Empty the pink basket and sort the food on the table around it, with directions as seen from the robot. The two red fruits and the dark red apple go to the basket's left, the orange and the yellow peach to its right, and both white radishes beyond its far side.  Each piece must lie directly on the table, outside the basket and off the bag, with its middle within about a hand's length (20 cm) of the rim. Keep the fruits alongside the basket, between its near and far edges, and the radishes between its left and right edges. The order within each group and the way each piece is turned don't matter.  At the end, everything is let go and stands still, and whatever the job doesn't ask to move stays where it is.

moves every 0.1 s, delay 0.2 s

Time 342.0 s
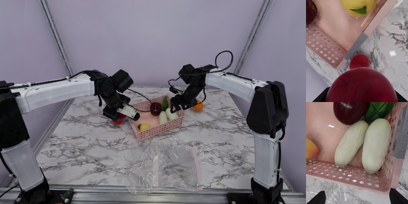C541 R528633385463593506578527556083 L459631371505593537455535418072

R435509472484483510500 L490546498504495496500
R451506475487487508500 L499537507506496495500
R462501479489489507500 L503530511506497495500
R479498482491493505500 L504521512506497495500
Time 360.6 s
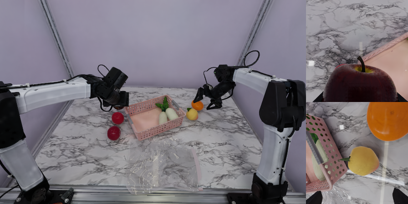C541 R568634400453587516587549495092 L455627389507578563600494496072

L452535483505512495500
L463535488506512494500
L473535491507512495500
L491530497508512495500
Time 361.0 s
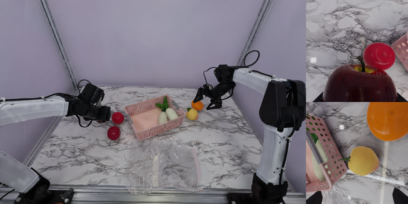C541 R568634400453587516587549495092 L437641381509579560600494493072

L501524502508511495500
L508513506508509495500
L508509507507507496500
L505507504505505497500
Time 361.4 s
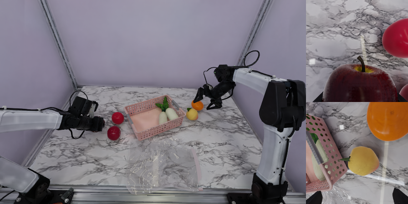C541 R568634400453587516587549495092 L431653379514578561599492487072

L503505502503504497500
L503504500502504497500
L502504499501504498500
L501504498501503498500
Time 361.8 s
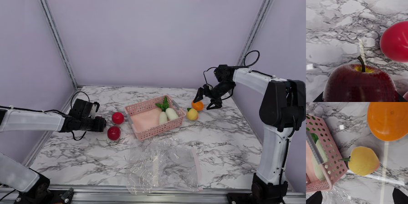C541 R568634400453587516587549495092 L432654380516575564599491486072

L501504497501503499500
L500504496500503498500
L500505496500503499500
L500504496500503499500
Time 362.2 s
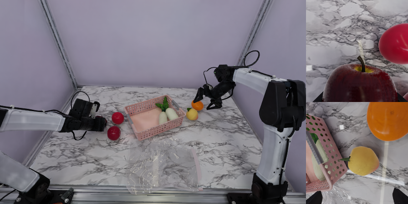C541 R568634400453587516587549495092 L432654381517575564598491485072

hold
L502499500
L501498501
L500498501
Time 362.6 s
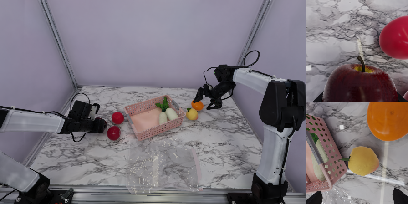C541 R568634400453587516587549495092 L432656380519575563598490483072

hold
hold
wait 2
L500499500500500500518
L500499500500500500518
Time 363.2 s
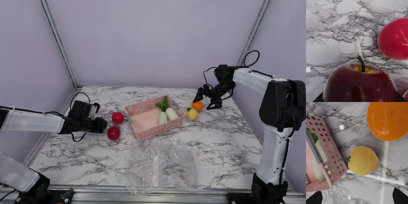C541 R568634400453587516587549495092 L432655380519575564598490482072

L500499500500500500514
hold
hold
hold
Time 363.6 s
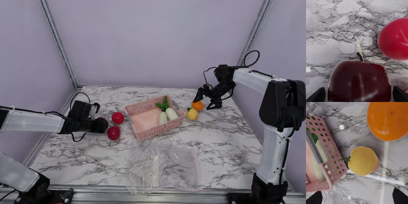C541 R568634400453587516587549495092 L432655380519575564598490482089

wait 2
L498489494
L497478488
L507462483497500499500
L518453481494499499500
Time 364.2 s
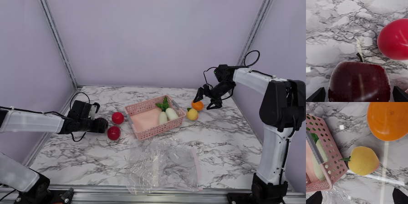C541 R568634400453587516587549495092 L432653379520574565598489482089

L541453490489499499495
L559456497485498498495
L567466501482496498492
L567478502479494499492
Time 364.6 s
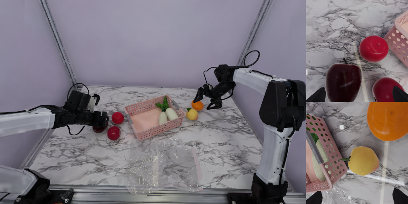C541 R568634400453587516587549495092 L444633378526572564596485478085

L568492501478493500492
L571497501479492500492
L573509502480492500492
L575519502481493501492
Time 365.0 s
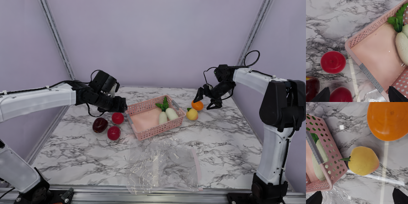C541 R568634400453587516587549495092 L469624382530580553595477480075

L572532502483493501492
L571540502484494501492
L565543500486495501492
L560541500487496500492
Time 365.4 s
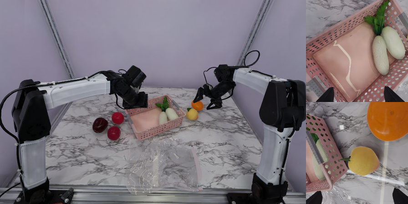C541 R568634400453587516587549495092 L494629386530585543595473486063

L545534497489496501492
L533527495491496501493
L518519492492497502500
L509514491494497502500
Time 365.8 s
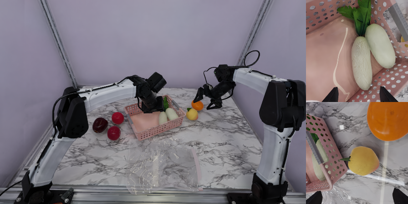C541 R568634400453587516587549495092 L511638389531588537595470490053

L504512490495498503500
L503512490495498503500
L503512491496499503500
L504512491496499503500
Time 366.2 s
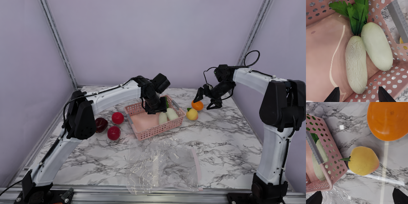C541 R568634400453587516587549495092 L513639389531589535595470492051

L503513491496499503500
L503513491497499503500
L503512492497500502500
L501508494
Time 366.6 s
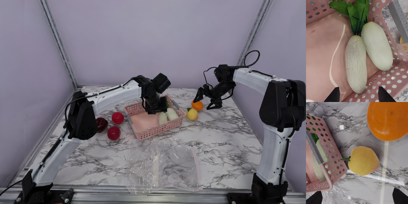C541 R568634400453587516587549495092 L514640388530589534595471493051

L499504498
L498503501
L498502501
L498502501
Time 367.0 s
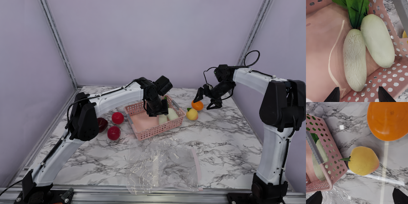C541 R568634400453587516587549495092 L515641386529590532596471493051

L498502501
L498502501
L498502501
L499502501
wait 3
L501507503501500501500
L503513506
L505523510501500502507
L508530514502500502507
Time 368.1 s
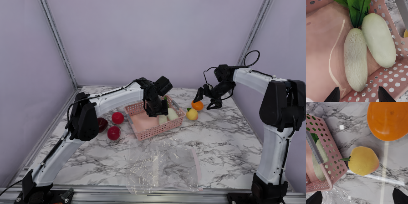C541 R568634400453587516587549495092 L514642386529590532596472493051

L510527516503500501506
L512516518505500499500
L513503520507500497500
L511501518507501497500
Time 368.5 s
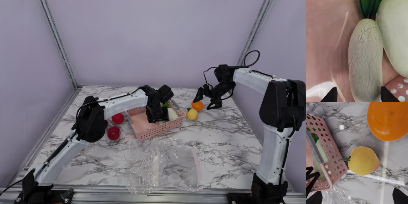C541 R568634400453587516587549495092 L515656387524593528597477495058

L509503516506501498500
L508504515505501498500
L507503513504501498500
L506501511504501499500
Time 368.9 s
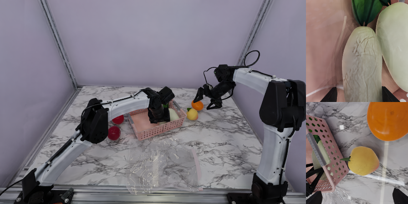C541 R568634400453587516587549495092 L517659389525592530597476495058

L505495510504501498500
L505495509504501498500
L503495508504501499500
L503495508504501499500
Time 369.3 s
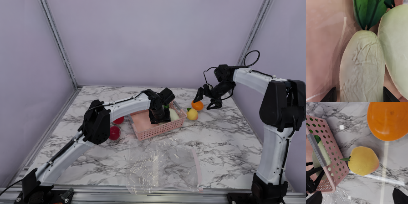C541 R568634400453587516587549495092 L518661390525592531597475494058

L503495508504501499495
L503495508504501499495
L503495508503501499492
L503495507503500499492
L502495506502500499492
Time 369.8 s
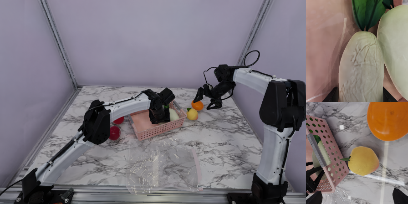C541 R568634400453587516587549495092 L518661391525592531597476493053

L499495503501500500492
L499495502501500499492
L499496501500500500492
L498498500500499500492
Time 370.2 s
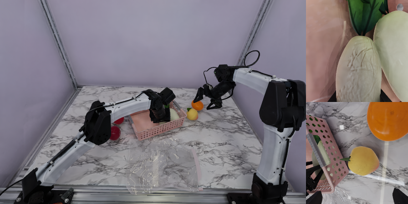C541 R568634400453587516587549495092 L519660392526591533596475492041

L499498499500500500492
L499499499500500500492
L499499498500500500495
L499499498500500500495
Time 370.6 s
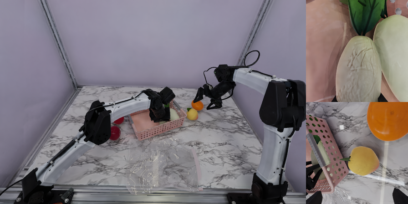C541 R568634400453587516587549495092 L519660393526590533596475492037

L499498499500500500506
L500495499
L500494499
L500494499
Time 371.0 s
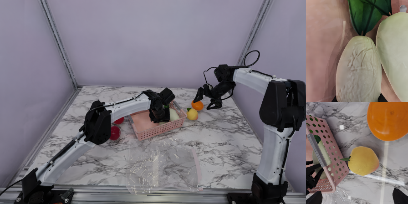C541 R568634400453587516587549495092 L519661393526591533597475492037

L500482502502500497500
L500469504504500495500
L501448509508500491500
L504431515512500486500
L506429517513500485500
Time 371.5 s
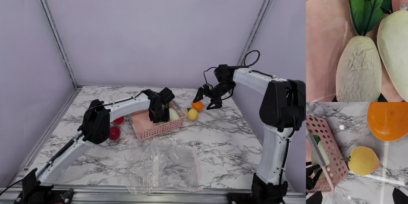C541 R568634400453587516587549495092 L518659392526591533597475492037

L506434517512500486500
L507455513509500489500
L506475509506501493500
L505488506503501496500
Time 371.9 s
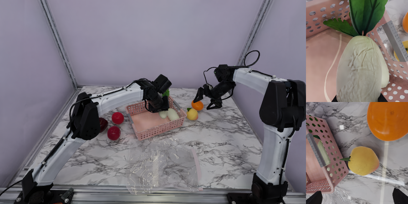C541 R568634400453587516587549495092 L518638396537582543593464490037

L505491504502501497500
L504491504502501497500
L504491504502501497500
L504492504502501497500
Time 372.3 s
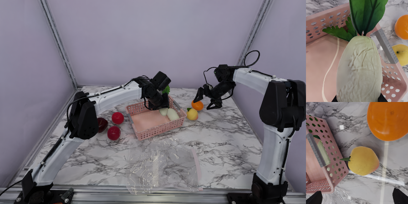C541 R568634400453587516587549495092 L518637397538581544592463489037

L504492504502501497500
L504492504502501497500
L504492503502501497500
L504492502
L504493501
L503494500
L502495500
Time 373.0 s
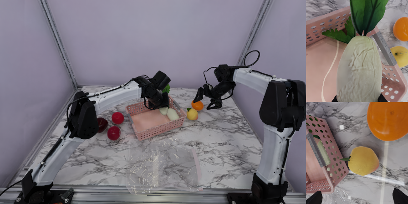C541 R568634400453587516587549495092 L519636398539580546592462488037

L502495500
L501496500
L501495500
L501496500
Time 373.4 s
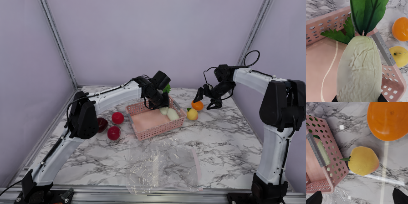C541 R568634400453587516587549495092 L519636398540580545591461488037

L501498500
hold
hold
hold
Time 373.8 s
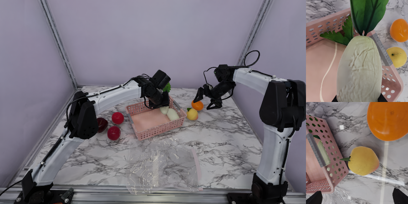C541 R568634400453587516587549495092 L519634398540579546591461488037

L492495510501499499500
L485490520501498497500
L471480540503496493500
L459472556505494489500
L452474568507493487500
L450480571507494486500
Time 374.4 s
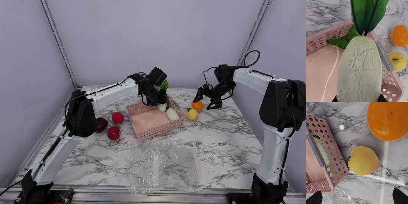C541 R568634400453587516587549495092 L513631407542577548589456491036

L454503567505495488500
L459524563502496489500
L469549552498497492500
L478574544493498496500
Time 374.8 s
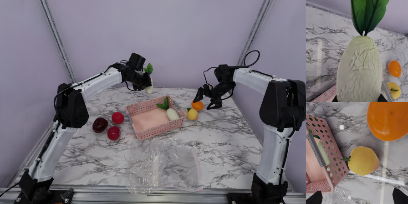C541 R568634400453587516587549495092 L496621428546566559584445495036

L490597529487500501500
L499604516484501504500
L503592504485502504500
L503579497485501504500
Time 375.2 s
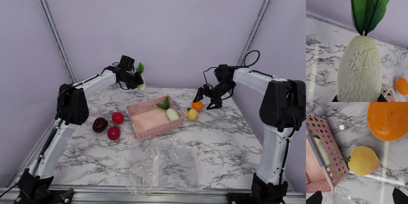C541 R568634400453587516587549495092 L486636443546565560581441501036

L502563493488501504500
L503553493490501503500
L501548491491501503500
L501546491491501503500
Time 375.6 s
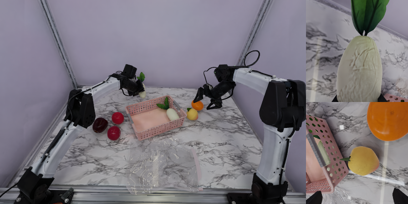C541 R568634400453587516587549495092 L487646444546569556582443504036

L501547491491501503500
L501547491491501503500
L501547491491501503500
L501547491491501503500
L501547491491501503500
L500544492492500503500
L499533494494500502500
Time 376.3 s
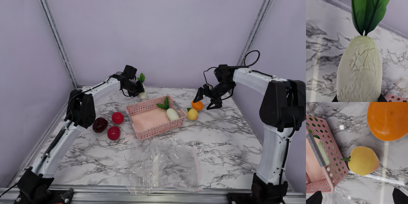C541 R568634400453587516587549495092 L487650444546570554582443505036

L499515496497500501500
L501498500
L502491502
L502491502
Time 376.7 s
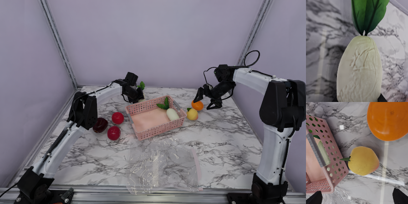C541 R568634400453587516587549495092 L486660442543576549584446508036

L502491502
L501492502
L501492501
L501492501
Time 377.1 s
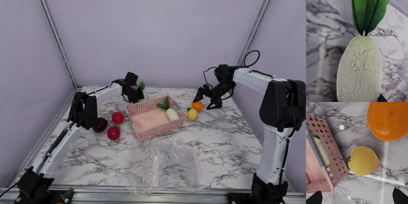C541 R568634400453587516587549495092 L486660442544575550584446508036

L501493501
L501493501
L501493501
L501494501
L501493501
L501493501
L501494501
L501494501
L500495500
L500496500
L500498499
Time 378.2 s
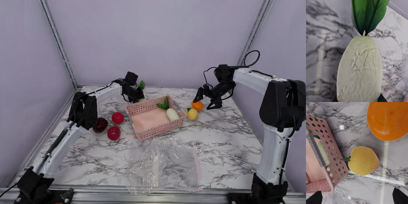C541 R568634400453587516587549495092 L487659442544574550584446507036

L500498499
L500498499
L500498499
L500498499500500500523
L500499499500500500523
L500500499500500500517
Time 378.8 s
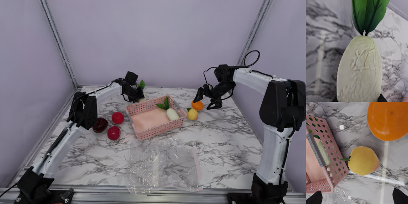C541 R568634400453587516587549495092 L487659442544574551583445507042

L499503499
L499506499
L499508499
L500506500
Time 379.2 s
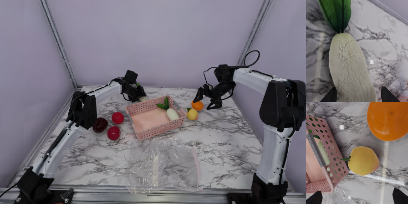C541 R568634400453587516587549495092 L487657442544574551583445507058

L500506500
L494494495
L488484490
L486460482500499499500
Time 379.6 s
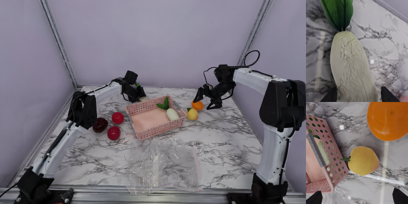C541 R568634400453587516587549495092 L486658442544574551583445507058

L487434481502499497500
L504418477504499494500
L517417471503498492500
L536444455497498494500
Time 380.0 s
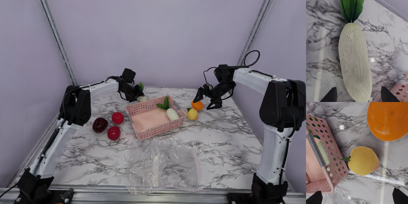C541 R568634400453587516587549495092 L484648436544574551583445508058

L550475439491498496500
L556510431486497499500
L553532431484496501500
L547540438485494502500
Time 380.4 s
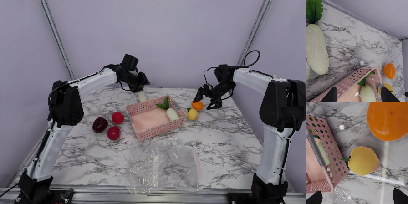C541 R568634400453587516587549495092 L500624421553567552577436504058

L543538445487492501500
L540530453490492500500
L538526459491492500500
L531524470493492500500
